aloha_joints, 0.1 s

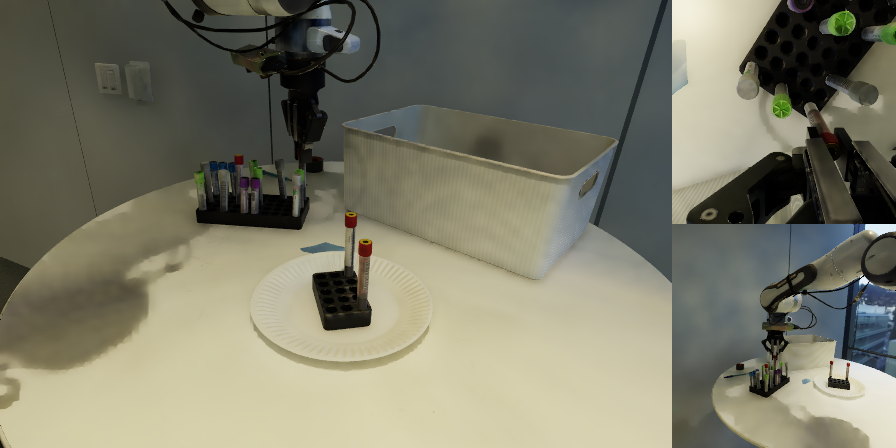R joints 4 14 -5 -98 0 113 37, 634 -9 106, 0 0 -100, 63 78 0, 15. Camera -57 -355 346, 83 34 -44, 39 -92 3
[0.075, 0.251, -0.095, -1.713, 0.008, 1.978, 0.649, 0.18]

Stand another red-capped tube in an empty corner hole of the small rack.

[0.075, 0.248, -0.095, -1.642, 0.008, 1.887, 0.650, 0.00]
